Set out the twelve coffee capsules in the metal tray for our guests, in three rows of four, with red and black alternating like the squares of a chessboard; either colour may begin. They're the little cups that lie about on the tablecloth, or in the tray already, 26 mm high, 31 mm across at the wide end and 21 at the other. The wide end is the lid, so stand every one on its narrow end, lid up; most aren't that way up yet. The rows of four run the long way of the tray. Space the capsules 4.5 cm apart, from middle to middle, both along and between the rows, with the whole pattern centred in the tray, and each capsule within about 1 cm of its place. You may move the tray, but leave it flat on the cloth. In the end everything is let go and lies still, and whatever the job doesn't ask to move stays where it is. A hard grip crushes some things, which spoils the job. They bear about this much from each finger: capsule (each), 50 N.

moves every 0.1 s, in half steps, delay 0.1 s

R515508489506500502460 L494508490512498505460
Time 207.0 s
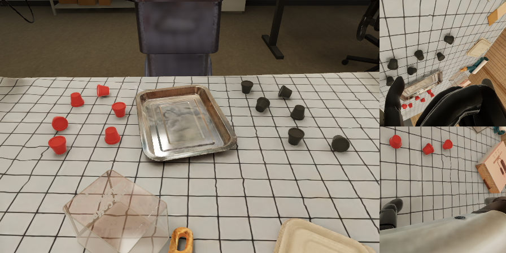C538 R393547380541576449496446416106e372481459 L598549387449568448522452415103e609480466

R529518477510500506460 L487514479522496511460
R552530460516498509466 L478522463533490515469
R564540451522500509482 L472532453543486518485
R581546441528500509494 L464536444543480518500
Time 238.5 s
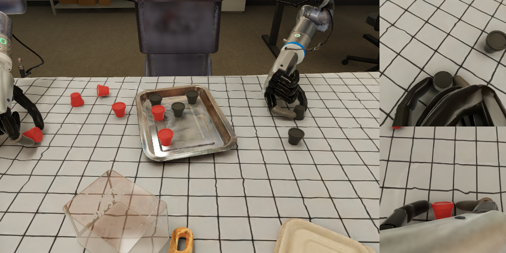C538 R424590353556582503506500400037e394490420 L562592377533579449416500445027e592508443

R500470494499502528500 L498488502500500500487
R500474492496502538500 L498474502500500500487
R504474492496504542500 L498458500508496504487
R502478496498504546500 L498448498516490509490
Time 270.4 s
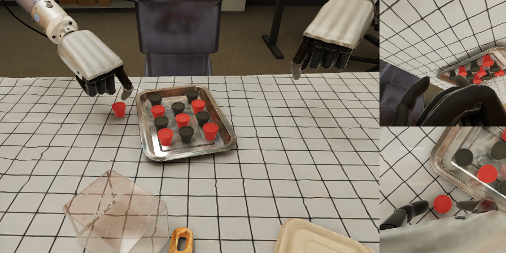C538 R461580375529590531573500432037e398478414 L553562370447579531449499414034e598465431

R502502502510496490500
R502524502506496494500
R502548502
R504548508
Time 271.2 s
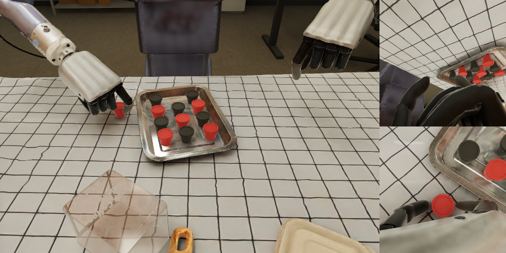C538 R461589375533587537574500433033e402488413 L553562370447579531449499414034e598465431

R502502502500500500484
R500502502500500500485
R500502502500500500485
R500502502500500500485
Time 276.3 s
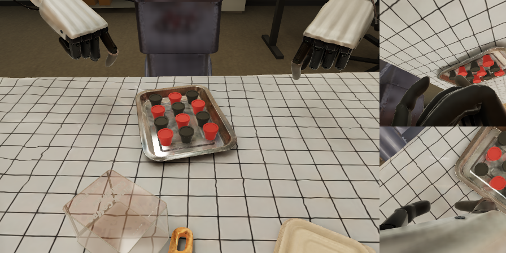C538 R452565384524592530578500437033e390462422 L553562370447579531449499414034e598465431

R430484497
R452488498
R466492499
R484496499
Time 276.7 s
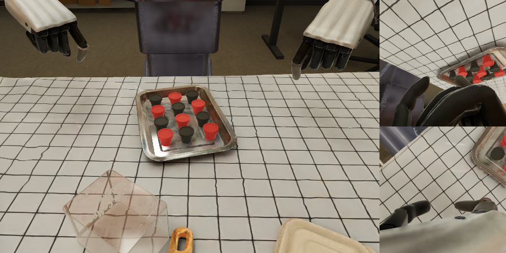C538 R439562383524592530578500438033e389459424 L553562370447579531449499414034e598465431

R492500500
hold
hold
hold
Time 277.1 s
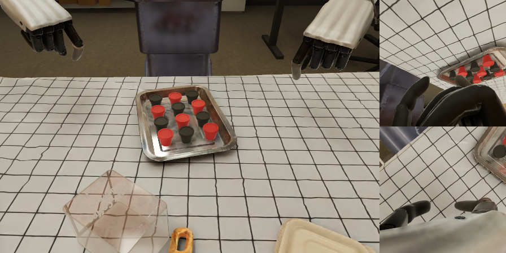C538 R438562383523593530578500438033e388459424 L553562370447579531449499414034e598465431

hold
hold
hold
hold
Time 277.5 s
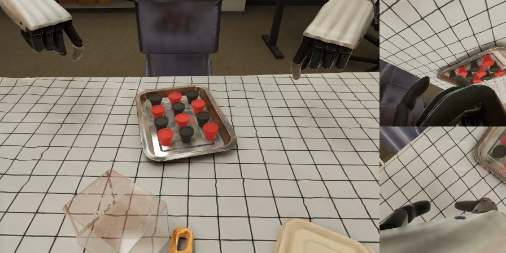C538 R438562383524593530578500438033e388459424 L553562370447579531449499414034e598465431

hold
hold
hold
hold
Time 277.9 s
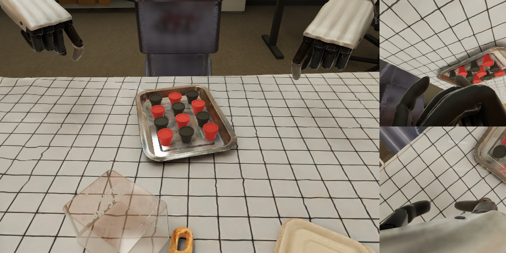C538 R438562383524593530578500438033e388459424 L553562370447579531449499414034e598465431

hold
hold
hold
hold
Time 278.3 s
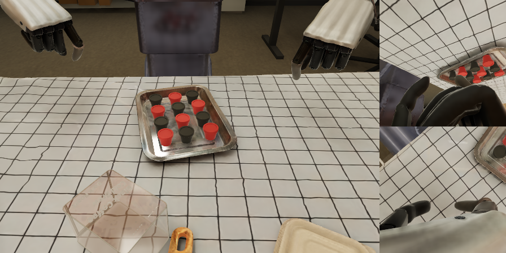C538 R438562383524593530578500438033e388459424 L553562370447579531449499414034e598465431

done
